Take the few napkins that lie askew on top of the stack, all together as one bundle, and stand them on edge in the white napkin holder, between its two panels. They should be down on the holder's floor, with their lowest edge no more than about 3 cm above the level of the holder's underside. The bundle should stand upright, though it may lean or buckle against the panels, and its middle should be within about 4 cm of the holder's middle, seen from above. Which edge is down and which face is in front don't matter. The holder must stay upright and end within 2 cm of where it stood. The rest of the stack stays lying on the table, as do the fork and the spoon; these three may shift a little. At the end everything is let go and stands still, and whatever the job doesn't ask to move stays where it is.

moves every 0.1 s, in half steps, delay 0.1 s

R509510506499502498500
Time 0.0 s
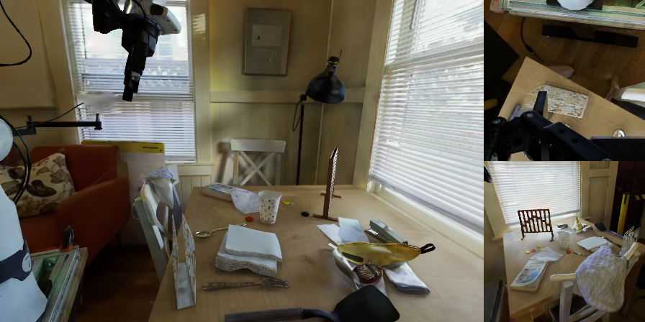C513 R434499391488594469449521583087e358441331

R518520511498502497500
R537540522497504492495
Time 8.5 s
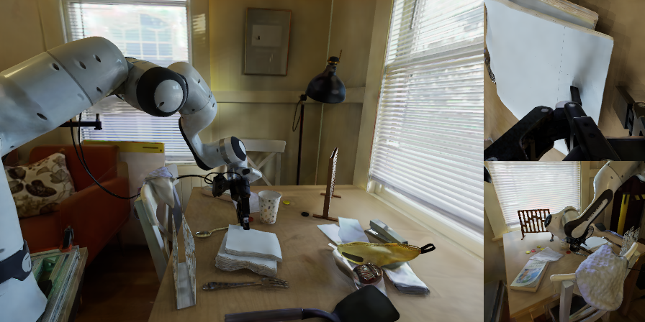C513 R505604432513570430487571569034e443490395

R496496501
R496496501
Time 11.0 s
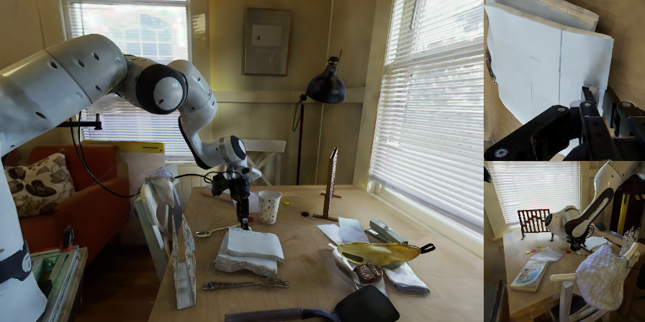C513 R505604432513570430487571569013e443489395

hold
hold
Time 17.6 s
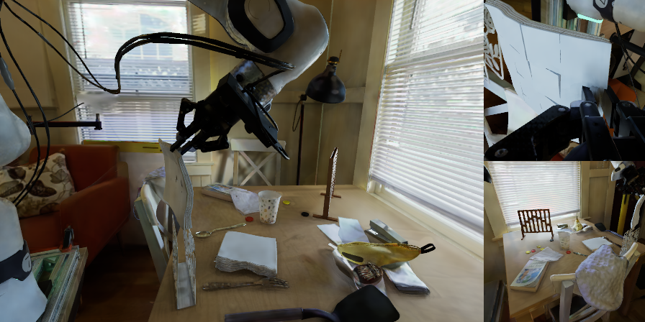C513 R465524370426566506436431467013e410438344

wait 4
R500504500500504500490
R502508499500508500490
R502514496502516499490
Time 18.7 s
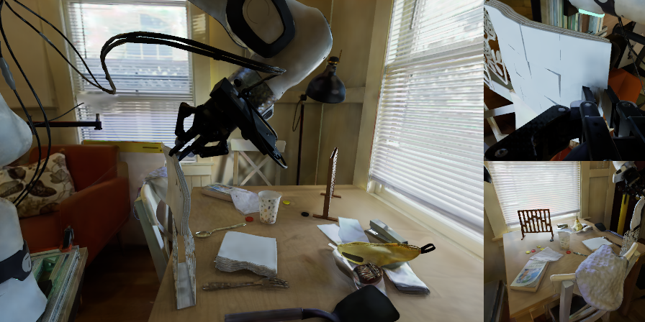C513 R465526368425566512434430474013e410438344

R504566509502510496490
R504582512502506496490
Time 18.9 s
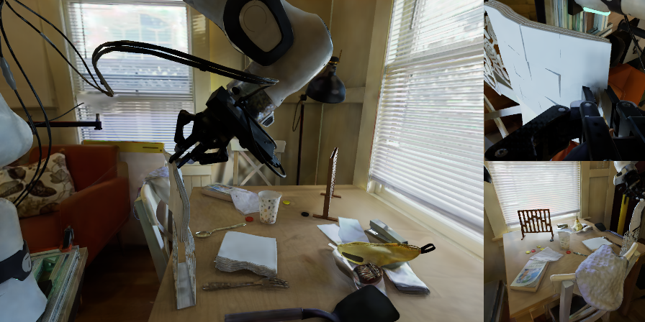C513 R465531368426566514433430476013e410438343

R505594514502504496490
R506584515
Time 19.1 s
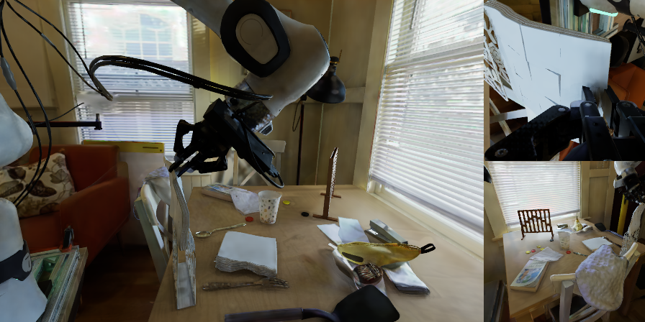C513 R465535368427567514432430477013e411438343

R503590518500502497490
R504594519
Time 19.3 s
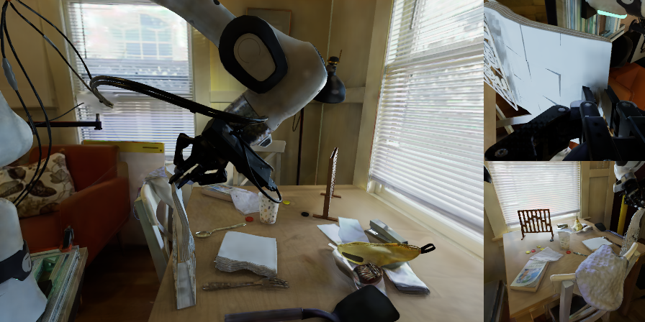C513 R465541368427567515432430478013e413438344

R504588519
R504584519500500497490
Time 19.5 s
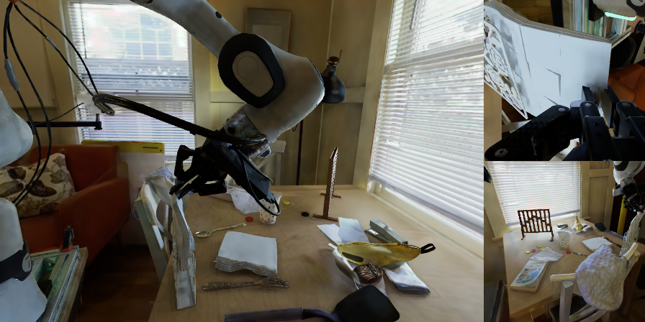C513 R464549369427567514431430480013e416439344

R504576519
R506566518499498496490
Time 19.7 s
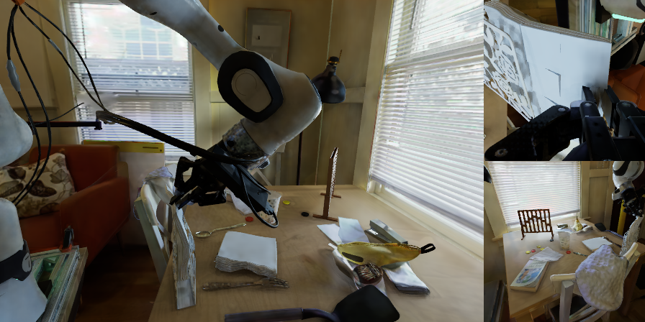C513 R464553369427567514431430480013e417440345

R505556516
R506548515
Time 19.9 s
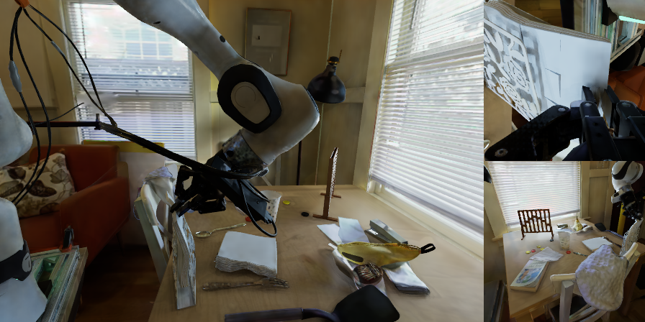C513 R464558370427568513431430480013e420441345

R507540512
R507536512
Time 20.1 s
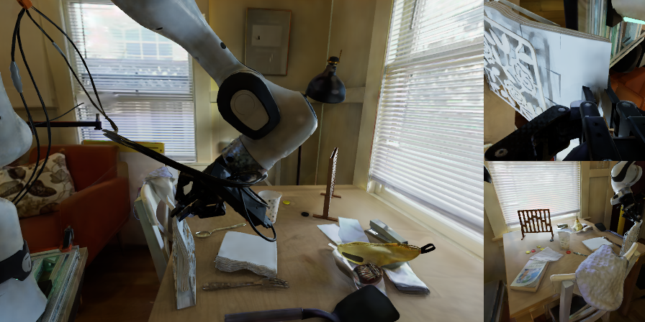C513 R464560370428568513431430480013e421441346

R506534511
R506532511
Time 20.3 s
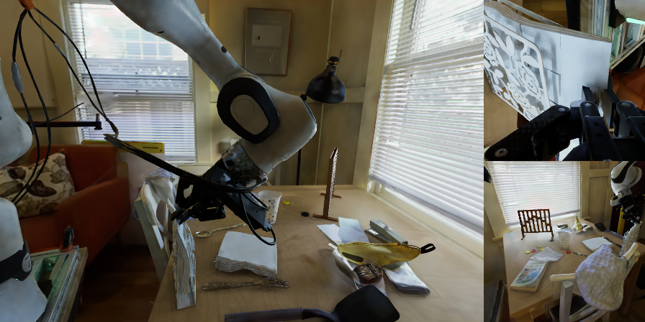C513 R464562370428568513431430481013e421442346

R506532511502500496490
R507530512
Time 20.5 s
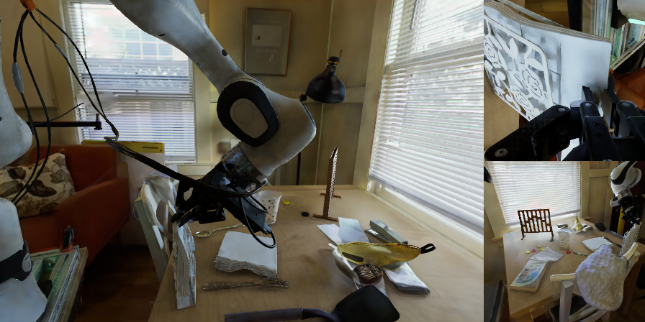C513 R464563370428568513431430481013e422442346

R506526511
R504520512
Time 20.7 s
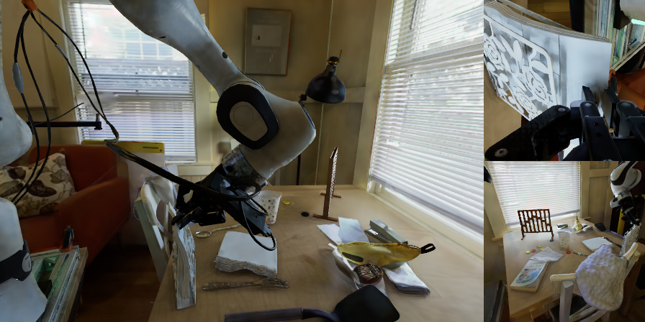C513 R464565370428568513431430481013e423442346

R504516512
R506514511
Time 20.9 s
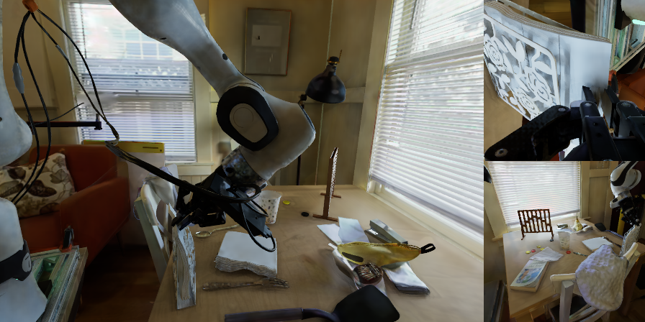C513 R464565370428568512431430481013e423443346

R506514511
R506514511
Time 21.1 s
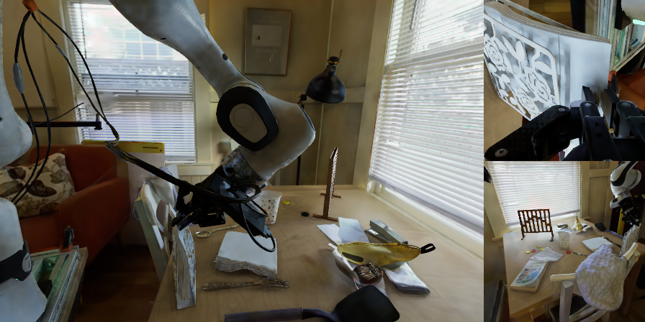C513 R464565371428568513431430481013e423443346

R504512509
R502508506
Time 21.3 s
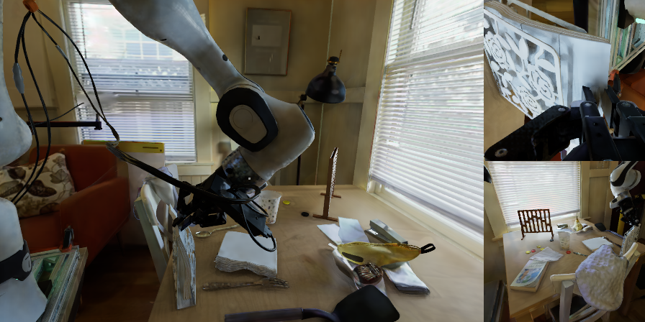C513 R464566371429569513430431481013e423443347

R503504500
hold
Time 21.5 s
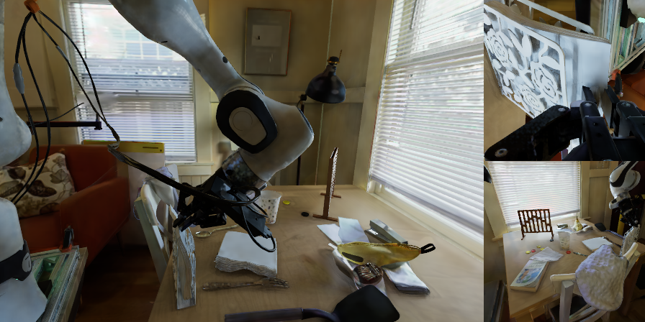C513 R464567372429569513430431480013e424443347

R502498496
hold
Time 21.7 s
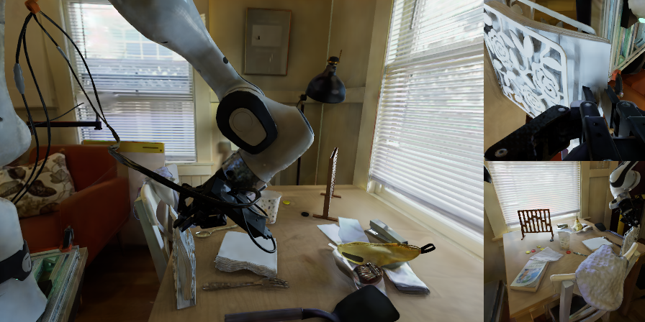C513 R465567372429569513430431480013e424443347

hold
hold
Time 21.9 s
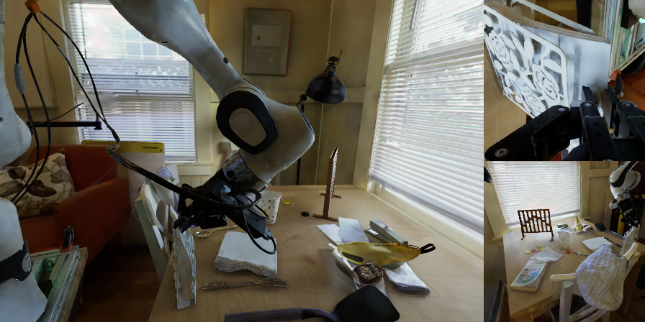C513 R465567372429569513430431480013e424443347

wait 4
R500496500500500500514
R500494500500500500507
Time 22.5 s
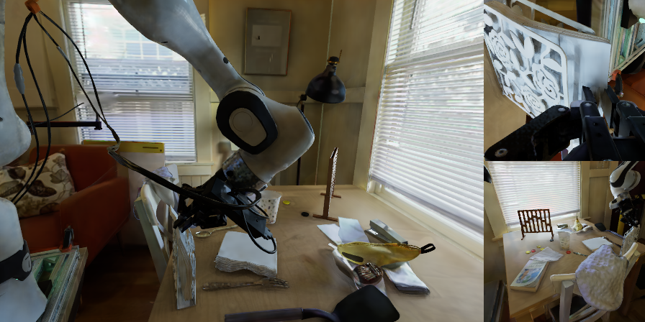C513 R465567372429569513430431480013e424443347

R500492500500500500515
R500490500500500500507
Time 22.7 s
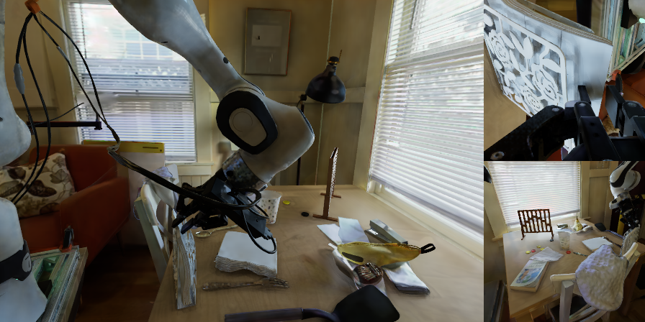C513 R465567372429569513430431480020e424443347

R509480498500500500513
R516470498498500501508
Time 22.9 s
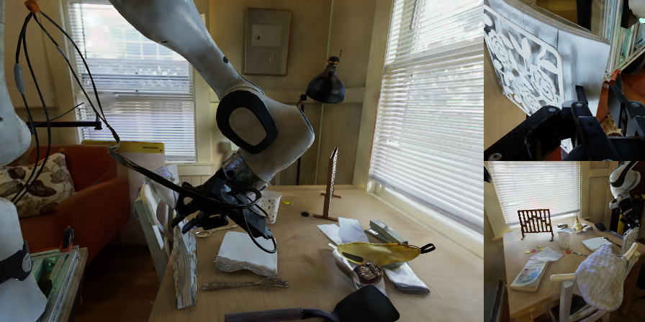C513 R465567372429569513430432480026e424443347

R532440493498500501511
R544414489498500501506
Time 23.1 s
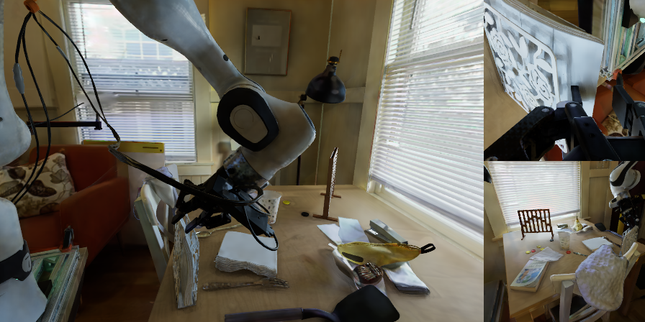C513 R466566372429570513429432480034e423443347

R552382486497500502505
R554364482
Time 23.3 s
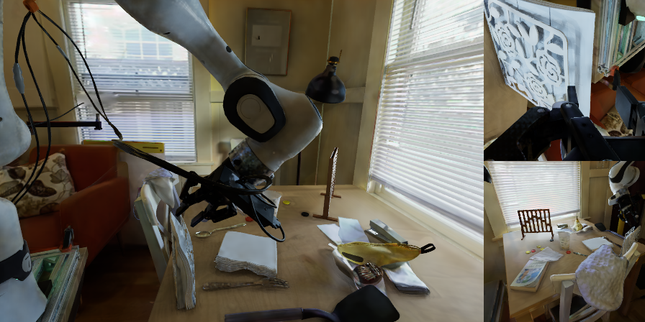C513 R470558372430570514429433478039e422442346

R546376481495500504500
R539396478494500502500
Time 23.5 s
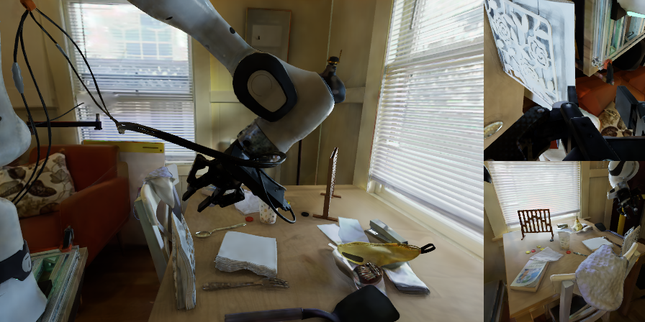C513 R473550372430570515429433478039e421442346

R522436479492500503500
R510468480492500506500
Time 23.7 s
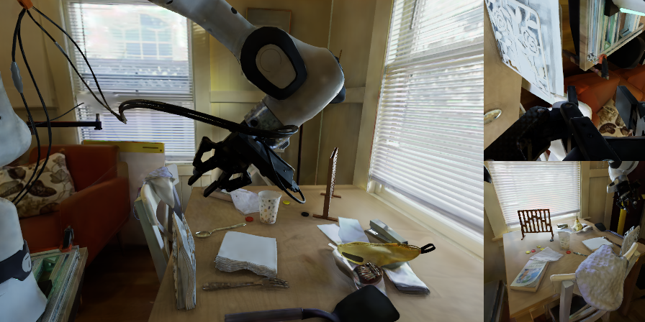C513 R476543372431570515428434478039e420441346

R501488482492500506500
R500494483492500506500
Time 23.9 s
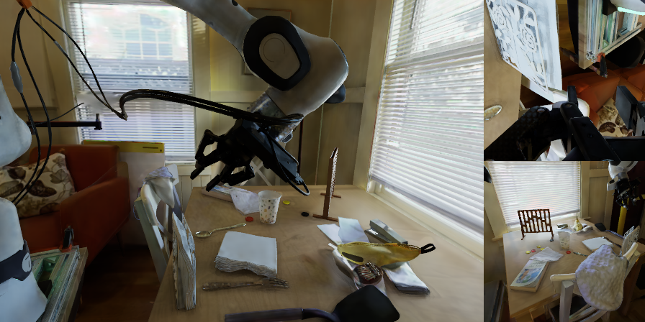C513 R477540372431570515428434478039e420441345

R500496483492500506500
R500496483492500506500
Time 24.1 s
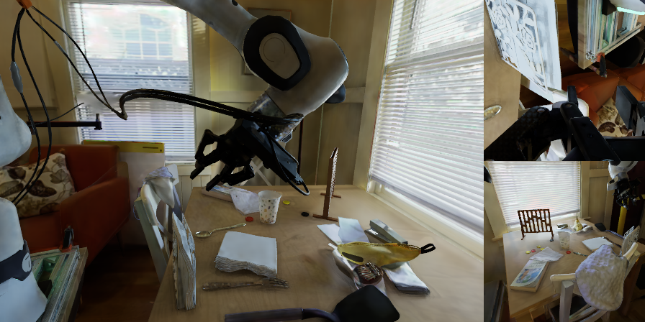C513 R477540371430570515428434478039e420441345

R502498486494500505500
R504498492
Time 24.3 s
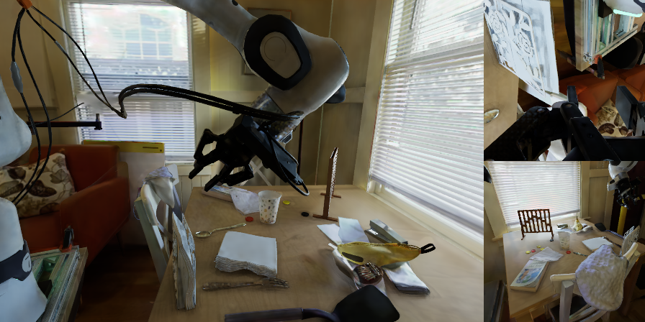C513 R477540370430570514429433479039e420441345

R503500498
hold
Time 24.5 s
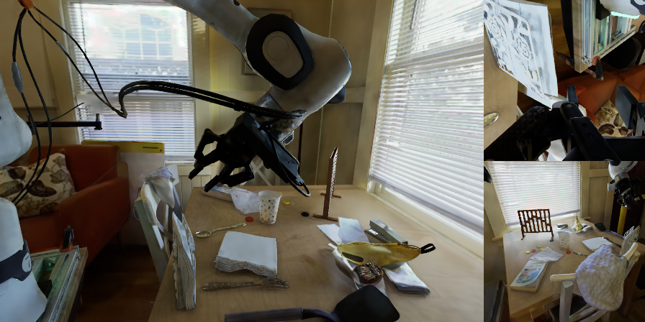C513 R477540369429569513430432480039e421441345

hold
hold
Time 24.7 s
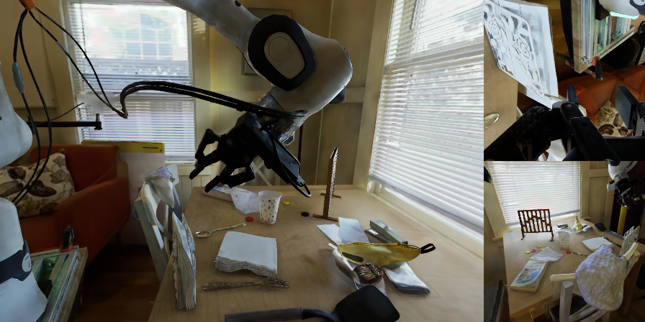C513 R477540369429569513430431480039e421442345

hold
hold
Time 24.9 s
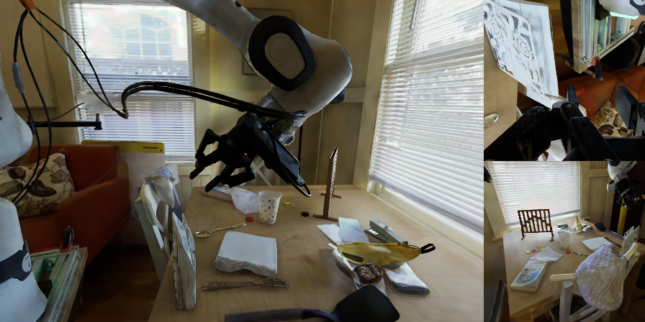C513 R477540370429569513430431480039e422442345

hold
hold
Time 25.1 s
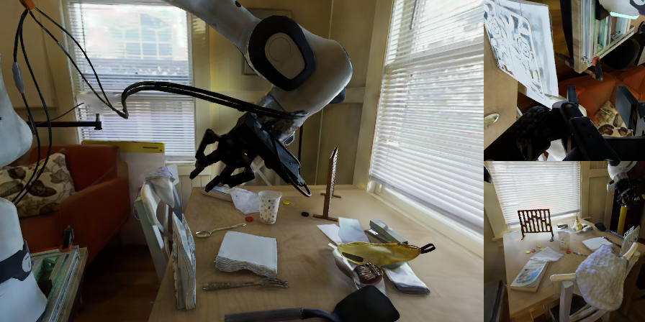C513 R477540370429569513430431480039e422442345

hold
hold
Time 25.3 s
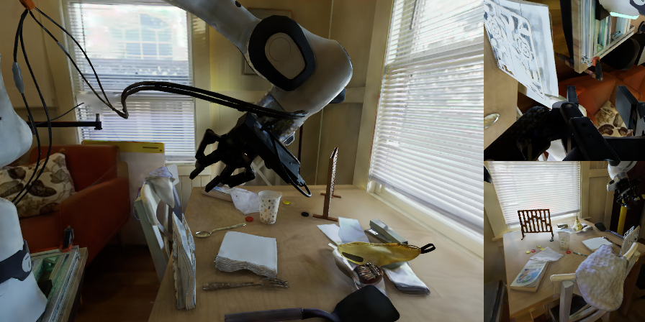C513 R477540369429569513430431480039e422442345

hold
hold
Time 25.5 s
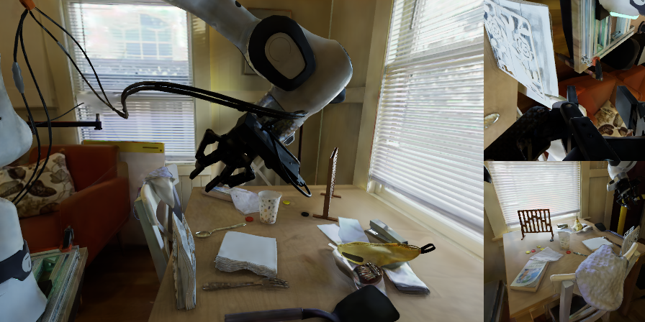C513 R477540369429569513430431480039e422442345

hold
hold
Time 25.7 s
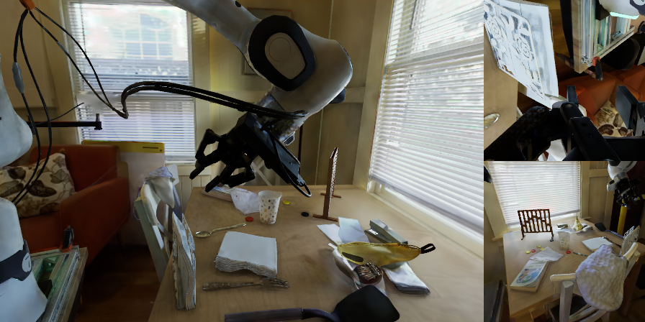C513 R477540369429569513430431480039e422442345

hold
hold
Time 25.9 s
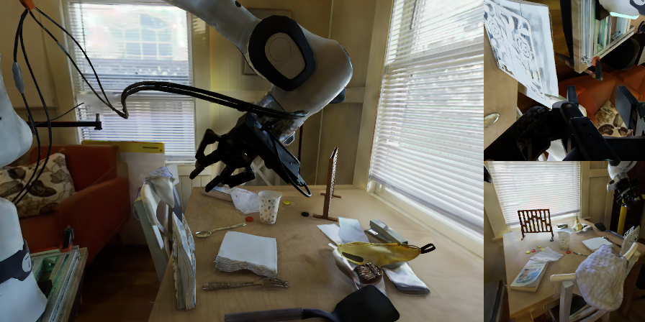C513 R477540369429569513430431480039e422442345

done
